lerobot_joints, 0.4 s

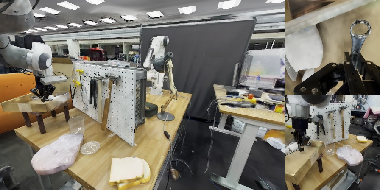R joints 5 36 38 -110 -15 144 -52, 478 453 185, -4 22 -97, -99 -14 1, 14. Camera 147 -439 464, 84 45 -30, 48 -88 3
{"j1.pos": 5.3, "j2.pos": 36.0, "j3.pos": 37.6, "j4.pos": -109.5, "j5.pos": -15.2, "j6.pos": 144.3, "j7.pos": -51.7, "grip.pos": 16}

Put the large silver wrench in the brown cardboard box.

{"j1.pos": 7.8, "j2.pos": 36.6, "j3.pos": 35.2, "j4.pos": -109.7, "j5.pos": -17.2, "j6.pos": 145.0, "j7.pos": -49.1, "grip.pos": 3}
